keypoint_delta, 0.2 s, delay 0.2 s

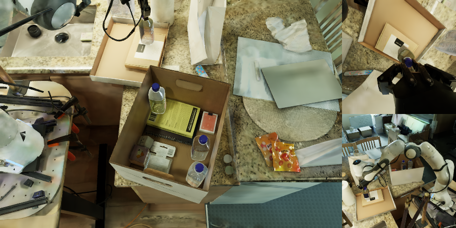R -115 777 890, 1 100 3, -37 -2 93, 30. Camera 976, 1 89 45, 100 -1 0

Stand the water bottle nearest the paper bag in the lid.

R498502503494499525517501469
